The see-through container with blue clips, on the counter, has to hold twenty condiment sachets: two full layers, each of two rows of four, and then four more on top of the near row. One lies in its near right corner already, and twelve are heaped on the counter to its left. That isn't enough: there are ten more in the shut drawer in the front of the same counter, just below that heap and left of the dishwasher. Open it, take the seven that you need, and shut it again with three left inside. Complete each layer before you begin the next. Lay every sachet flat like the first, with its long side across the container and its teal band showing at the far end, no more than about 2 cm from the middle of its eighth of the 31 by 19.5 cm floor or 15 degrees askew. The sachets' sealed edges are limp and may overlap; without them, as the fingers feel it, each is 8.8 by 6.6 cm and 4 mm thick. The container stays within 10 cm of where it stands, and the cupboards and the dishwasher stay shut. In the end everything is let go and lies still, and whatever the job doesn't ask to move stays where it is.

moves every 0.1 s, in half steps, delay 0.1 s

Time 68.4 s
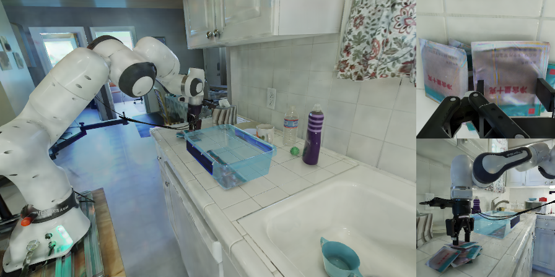C523 R471601520485599505545512412064e434502411

R465410425488530494490
R461426420487528492490
R465444422487524492490
R475468439488516494490
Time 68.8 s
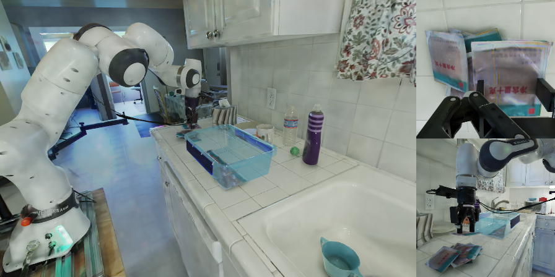C523 R468590515486599506536511407064e431494406

R482484456491512494490
R488494472494508495490
R491496480495508496490
R495494482496506498490
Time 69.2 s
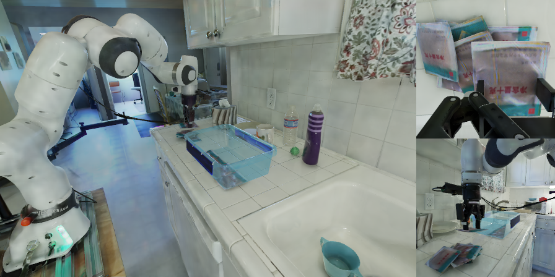C523 R466588511488599504533507406064e427489403

R496492483498506497490
R498490487498506497490
R499492488
R500496493
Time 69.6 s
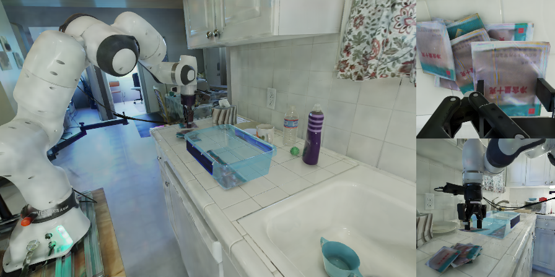C523 R465587510489599503530506405064e426488402

hold
hold
R502504503
R501502504
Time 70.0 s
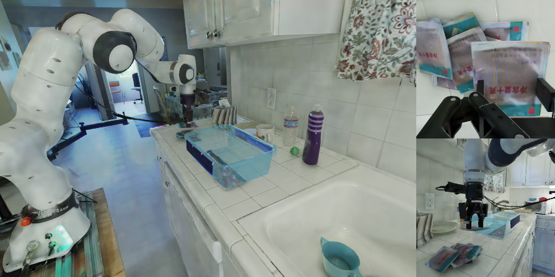C523 R465587508490599502529505405064e425486402

R499502506
R499502506
R499502506
R499502506
R499502506
R501502504
R501500504
